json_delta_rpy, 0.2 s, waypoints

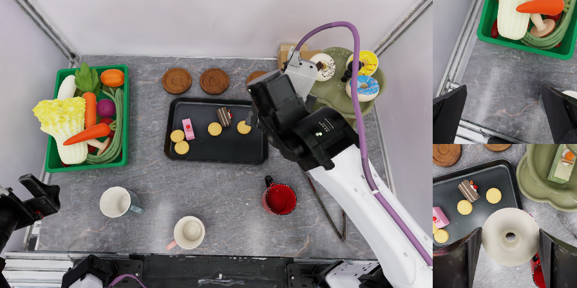R 389 -132 248, 67 -17 -72, -26 -96 -2, 68. L 195 420 222, 73 28 -62, 35 -94 0, 92. Camera 150 2 766, 31 0 -95, 2 -100 0

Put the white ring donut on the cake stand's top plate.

{"right": {"position": {"x": -13.1, "y": -64.2, "z": 65.0}, "rotation": {"roll": -1.3, "pitch": 0.2, "yaw": -4.2}, "grip": 0.62}, "left": {"position": {"x": 0.6, "y": -0.3, "z": 0.8}, "rotation": {"roll": -0.2, "pitch": 0.3, "yaw": 0.0}}}
